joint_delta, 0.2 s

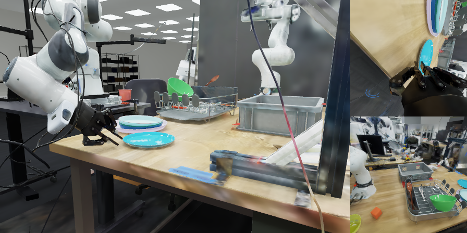R joints -48 70 -1 -69 48 105 -51, 541 -353 27, 31 70 -64, 28 58 77, 18. Camera 1098 -900 237, -52 84 -18, 85 53 0

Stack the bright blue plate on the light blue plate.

R505504510491514522490499
